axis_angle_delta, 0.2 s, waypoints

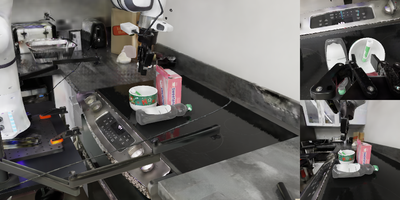R 513 -12 187, -19 0 -98, 16 99 -3, 39. Camera -15 -1120 584, 42 82 -39, 89 -45 0

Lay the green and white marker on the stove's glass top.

position: 1.2 1.1 -1.4; rotation: 0.53 -0.33 -0.78 1.9; gripper: 4.0
